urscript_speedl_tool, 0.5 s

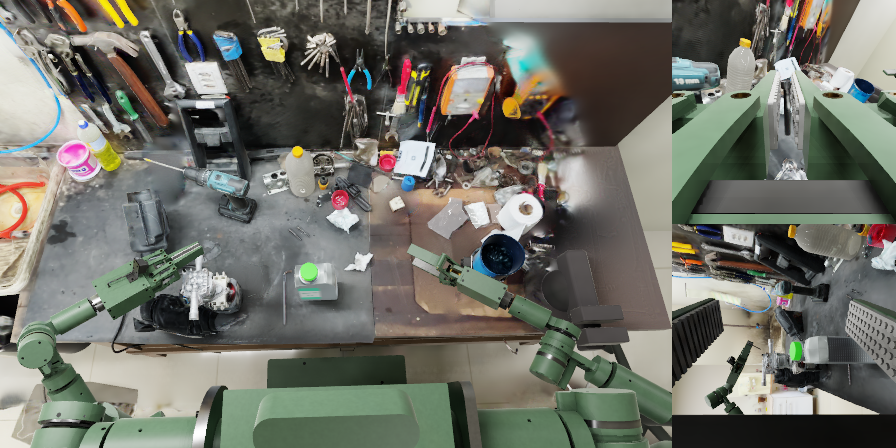R 165 994 312, -82 21 52, 26 97 1, 85. L -331 993 322, 77 24 59, 64 -32 -70, 8. Camera 1296, -1 93 36, 100 1 0

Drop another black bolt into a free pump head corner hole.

speedl(in_tool([0.000, 0.000, 0.000, 0.00, 0.00, 0.00]), a=5) # right
rq_move(0) # right
speedl(in_tool([-0.066, 0.124, -0.087, 0.24, 0.47, 0.59]), a=5) # left
rq_move(255) # left
